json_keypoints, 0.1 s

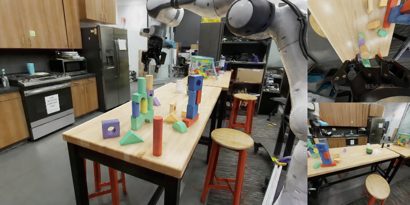R 673 -110 285, -1 26 -97, -100 -3 0, 66. Camera 88 582 399, 60 -74 -30, -77 -63 1
{"arm": {"points": [674.0, -140.3, 401.3, 715.8, -108.3, 285.1, 629.3, -110.9, 285.5]}}

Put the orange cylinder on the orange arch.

{"arm": {"points": [673.8, -139.5, 401.3, 715.5, -107.6, 285.2, 629.9, -110.2, 285.3]}}
